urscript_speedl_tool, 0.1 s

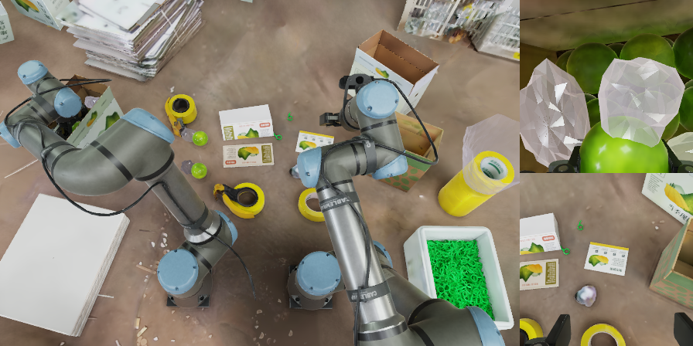R 231 847 599, 1 89 46, 100 -1 -2, 87. L -653 1096 739, 0 100 1, 51 -1 86, 57. Camera 1269, -1 89 46, 100 1 0

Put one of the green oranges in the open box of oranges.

speedl(in_tool([0.000, 0.000, 0.000, 0.00, 0.00, 0.00]), a=5) # right
rq_move(0) # right
speedl(in_tool([0.001, 0.003, 0.011, 0.00, 0.00, 0.00]), a=5) # left
rq_move(205) # left
